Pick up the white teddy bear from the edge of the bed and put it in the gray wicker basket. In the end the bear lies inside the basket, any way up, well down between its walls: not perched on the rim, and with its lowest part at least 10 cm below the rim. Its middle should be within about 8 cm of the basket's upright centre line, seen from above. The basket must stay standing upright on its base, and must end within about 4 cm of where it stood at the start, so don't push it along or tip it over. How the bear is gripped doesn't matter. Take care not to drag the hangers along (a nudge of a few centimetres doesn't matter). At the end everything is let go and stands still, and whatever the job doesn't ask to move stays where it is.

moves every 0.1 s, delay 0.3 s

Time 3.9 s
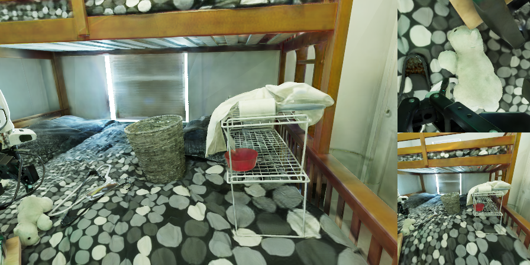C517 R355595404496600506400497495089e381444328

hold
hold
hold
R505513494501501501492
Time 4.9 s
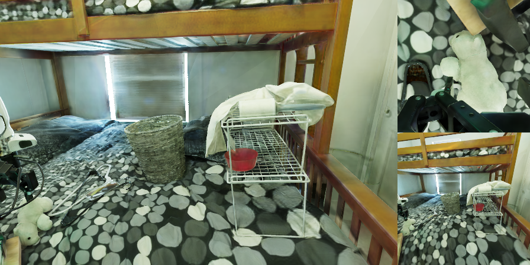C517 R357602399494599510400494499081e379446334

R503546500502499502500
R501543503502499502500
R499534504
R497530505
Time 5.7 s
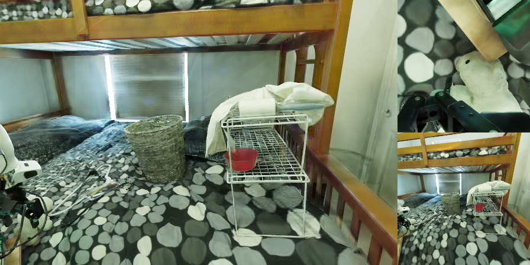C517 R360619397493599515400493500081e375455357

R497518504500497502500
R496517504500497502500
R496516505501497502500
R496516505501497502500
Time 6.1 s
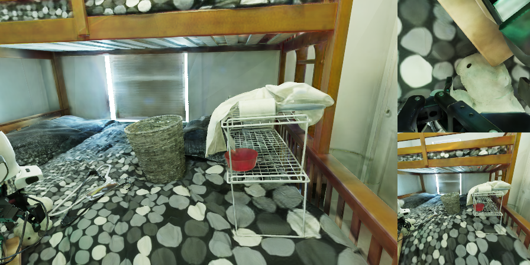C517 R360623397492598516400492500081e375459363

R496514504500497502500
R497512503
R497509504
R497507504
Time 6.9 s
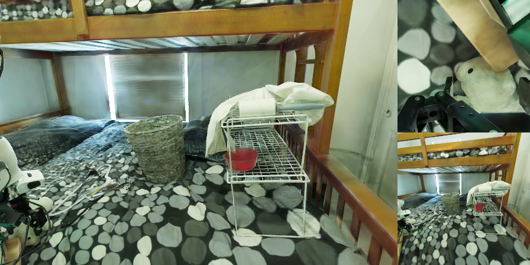C517 R359626397492598517400491499081e375463368

R499503501
hold
hold
hold
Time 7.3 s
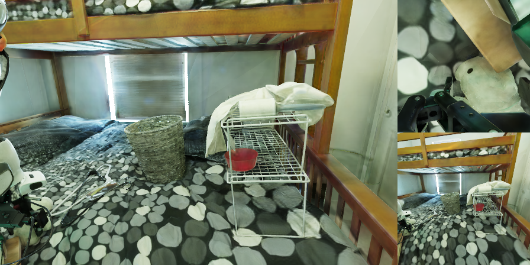C517 R359627398490598517400490498081e376465369

hold
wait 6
R500498499500501499460
R500498499500501499460
R500498499500501499460
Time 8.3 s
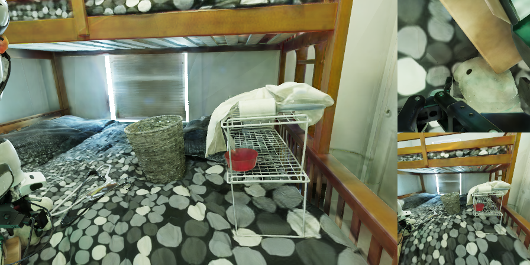C517 R359628398490598516401490497081e376465370

R500499499500501499460
R501499499500501499460
R501500499500501499460
R501500499500501500460
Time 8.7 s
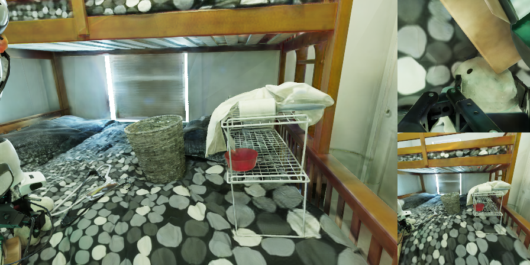C517 R359627398490598517401490497060e376465370

R501500499500501500460
hold
hold
hold
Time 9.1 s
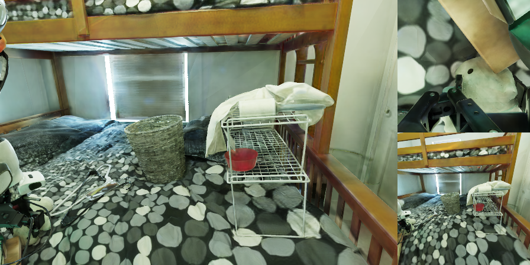C517 R359627398490598517400491498060e376465369

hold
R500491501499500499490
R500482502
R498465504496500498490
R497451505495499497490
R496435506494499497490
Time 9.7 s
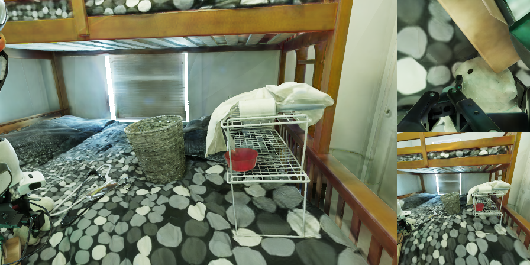C517 R359626398491598516400491499060e376461365

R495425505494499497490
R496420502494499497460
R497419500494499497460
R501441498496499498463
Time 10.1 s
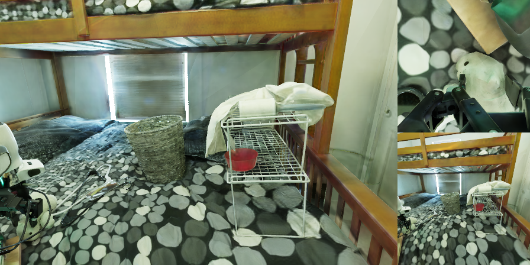C517 R358614401494599511400494499045e376453350

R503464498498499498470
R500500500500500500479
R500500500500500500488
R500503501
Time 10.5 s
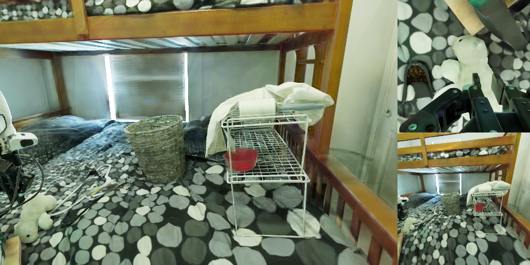C517 R356594402494600508400494500012e381444328

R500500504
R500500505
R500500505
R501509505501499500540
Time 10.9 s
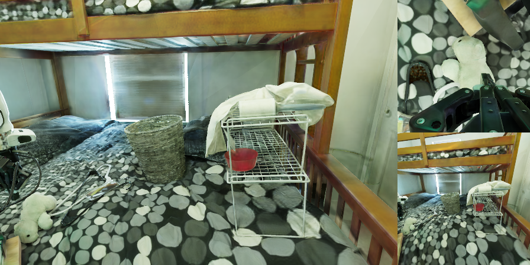C517 R356594401494600507400494500000e382443324

R502518504501498499540
R503527503502498499540
R504535501501497499540
R505539500501497499540
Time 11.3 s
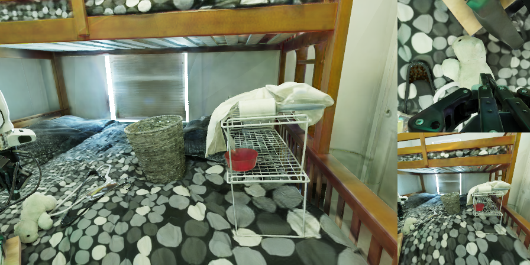C517 R356594401494599508400494501013e381444326

R505540501501496499540
R505540502502496499540
R505540502502496499536
R505540502502497499527
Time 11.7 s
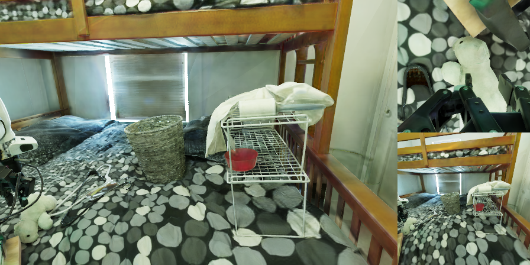C517 R357602401494599510400494500048e379446335

R504540503502497500518
R502540504502497500509
R501539505502497500500
R500531505501497500500
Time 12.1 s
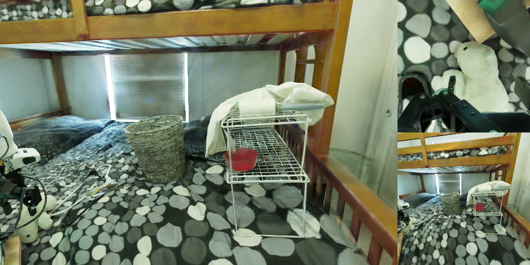C517 R358612400494599513400494499083e375450347

R500529505501497501500
R500525505502497501500
R500523505502497501500
R499522504501496501500
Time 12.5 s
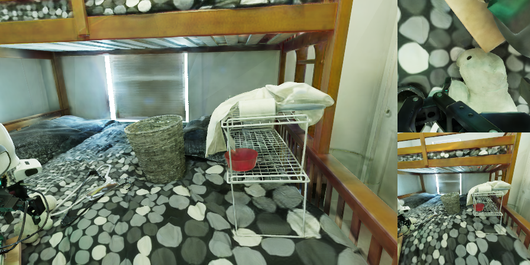C517 R358620400494599515400494499084e372457358

R499518503500496501500
R498516503501497501500
R498515503501497502500
R498516503501497502500
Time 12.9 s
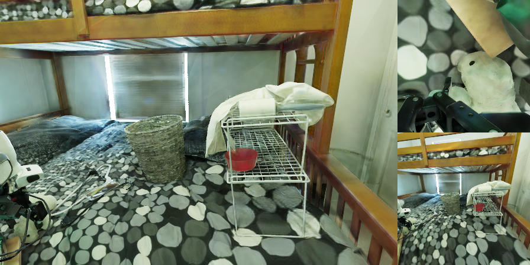C517 R358624401494598517400494499084e370461363

R498517502501497502500
R498516502500497502500
R497513501500497502500
R496510501500497502500
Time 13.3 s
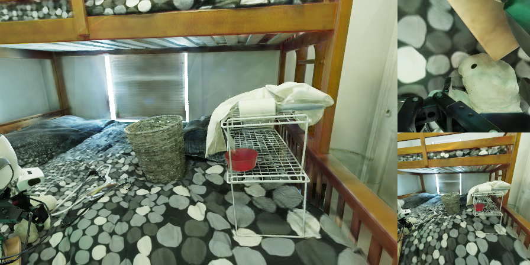C517 R359626401494598518400494499084e369463367

R496507502500497502500
R496506501500497502500
R496506501499497502500
R498506501499497501500
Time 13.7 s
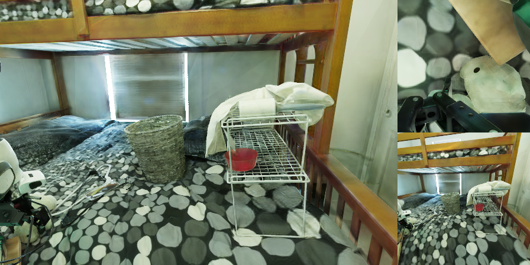C517 R359628401494598519400494499084e369465369

R499505501
R499503500
hold
hold
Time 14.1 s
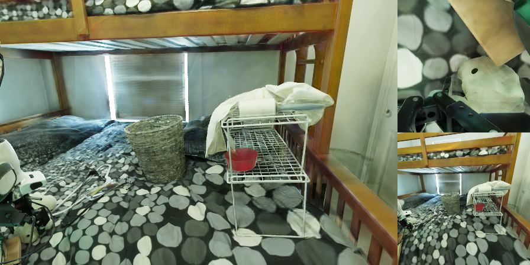C517 R358629402492598518400493497084e370466370

hold
hold
hold
hold
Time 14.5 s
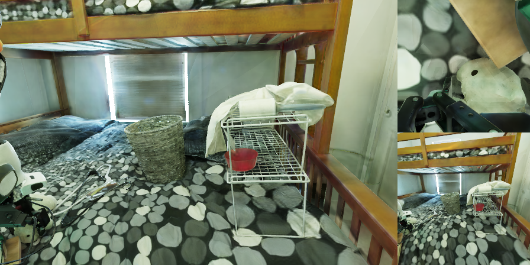C517 R358630402492598517400492496084e371467371

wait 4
R501498500500500500460
R501498500500500500460
R501498500500500500460
R501498500500500500460
R501499500500500500460
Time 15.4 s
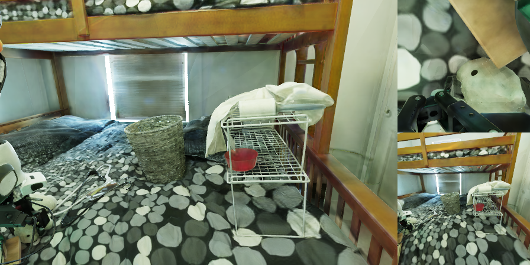C517 R358630402492598517400492496071e371467371

R501500500500500500460
R501500500500500500460
R501500500500500500460
hold
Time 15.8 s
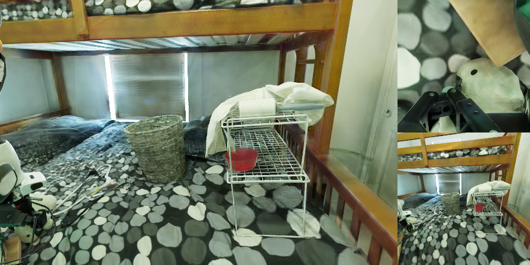C517 R358630402492598518400492496061e371467371

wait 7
R500491502499501499490
R499483504
R497465507496501498490
R495450509494500497490
R493433510494500497490
R491422509494500497490
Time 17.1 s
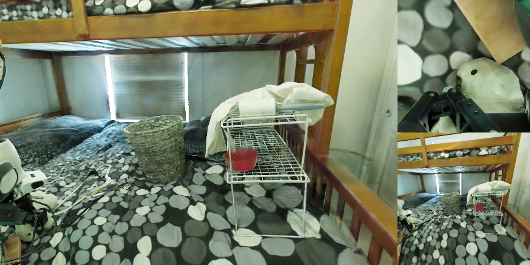C517 R358627403492598517400493496061e372463366

R490417505494501498490
R489416500494501499490
R490438497496501500490
R492462496
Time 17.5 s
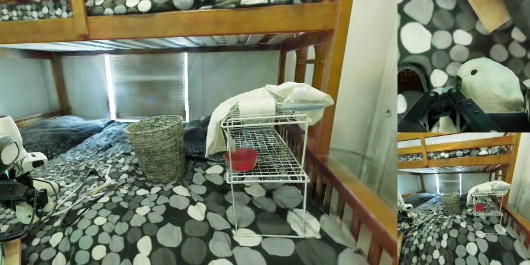C517 R358607407497599509400497495061e377450345

R494483496
R494497494
R494502496
R493502497
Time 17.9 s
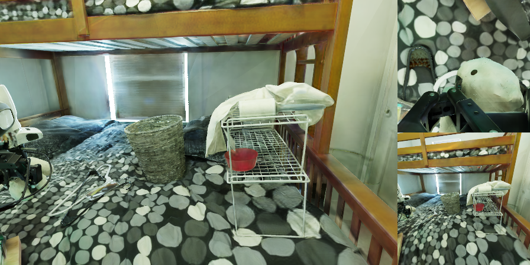C517 R358594408496600508400497496061e382444330

R494501499
R496501501
R498501502
R500500503
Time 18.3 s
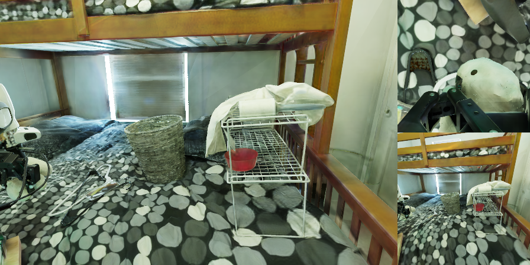C517 R356594406496600507400497496061e382444329

R500500503
R500500503
R500501502
hold
hold
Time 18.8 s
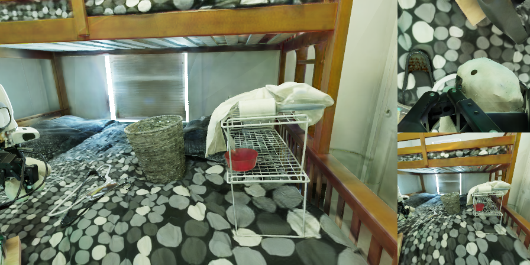C517 R356594406496600507400497497060e382444329

hold
hold
hold
hold
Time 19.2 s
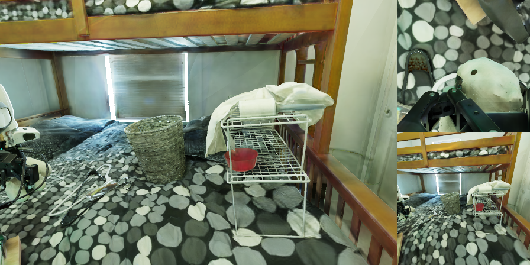C517 R356595406497600507400497497060e382444330

R501497505e500500500
R505492520502498499490e500501503
R513483541503495498490e500502508
R526473565504491496490e500503514
R542463586505488494490e500505520
R558454602506485491490e501506527
R574447610506483489490e503508532
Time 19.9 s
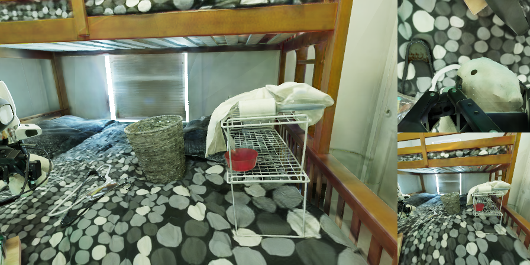C517 R357590415497600510400498493060e382444331

R557463579503487491490e501507527
R566459578502487490490e504509530
R576453578502485488490e507510532
R594440583502484485490e512512534
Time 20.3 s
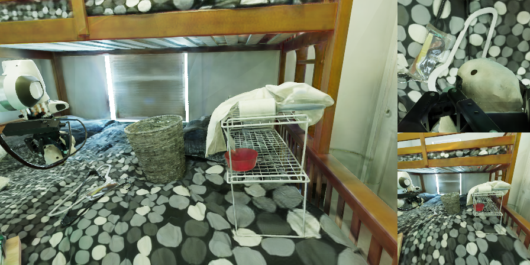C517 R378573446505598518402509480060e384446336

R573454562501488489490e510510528
R578452556500488489490e512511528
R579452549498488488490e514512528
R587447545498488487490e517513528
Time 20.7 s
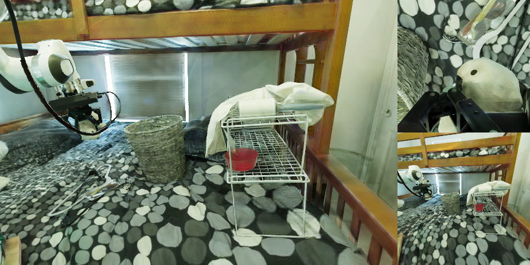C517 R403556467516596522407522470060e386448342

R587449539497489488490e518513526
R573459529497491491490e516512523
R547475521497493494490e512510519
R521491516498494497490e508508515
